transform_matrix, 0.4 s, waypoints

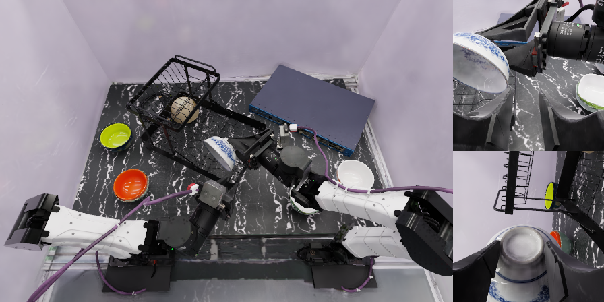R 264 13 233, 76 65 -7, 6 -17 -98, 49. L 133 29 255, 86 -50 6, -51 -86 3, 30. Camera -126 25 850, 51 2 -86, 0 -100 -2
right matrix: 0.652 0.056 0.757 0.264 -0.741 -0.167 0.651 0.013 0.163 -0.984 -0.067 0.233; gripper: 0.049
left matrix: -0.035 -0.506 0.862 0.133 0.053 -0.862 -0.504 0.029 0.998 0.028 0.057 0.255; gripper: 0.030

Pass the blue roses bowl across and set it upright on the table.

right matrix: 0.646 0.068 0.761 0.254 -0.758 -0.066 0.649 0.006 0.095 -0.995 0.008 0.257; gripper: 0.031
left matrix: -0.036 -0.505 0.862 0.133 0.053 -0.863 -0.503 0.029 0.998 0.028 0.057 0.255
